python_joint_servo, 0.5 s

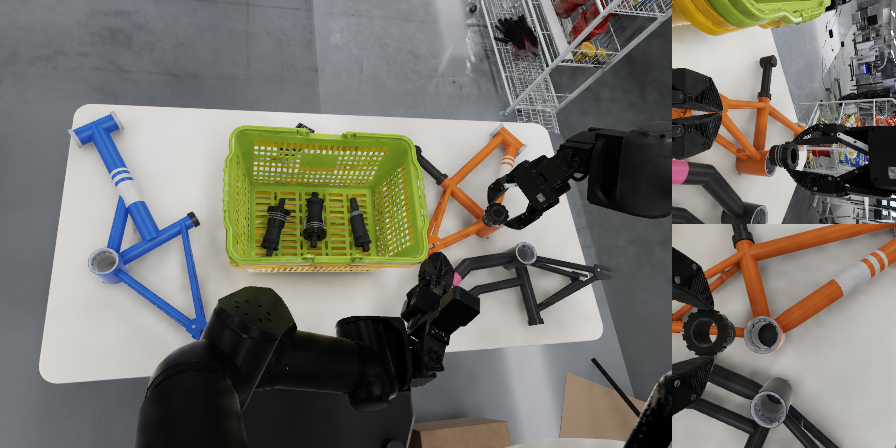R joints -98 -46 136 -87 164 -5 -46, 450 -314 139, -4 1 -100, -89 -46 3, 49. L joints -41 9 -115 -78 56 -18 60, 357 -172 120, 81 -46 -38, -51 -86 -6, 0. Camera 150 212 894, 33 -21 -92, -7 -98 20
right.servo_j([-1.707, -0.806, 2.372, -1.516, 2.864, -0.090, -0.806])
right.gripper.move(0.049)
left.servo_j([-0.723, 0.152, -2.006, -1.367, 0.974, -0.309, 1.050])
left.gripper.move(0.000)

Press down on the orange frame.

right.servo_j([-1.647, -0.777, 2.399, -1.265, 2.838, 0.148, -0.791])
right.gripper.move(0.034)
left.servo_j([-0.681, 0.127, -1.952, -1.260, 0.962, -0.331, 0.956])
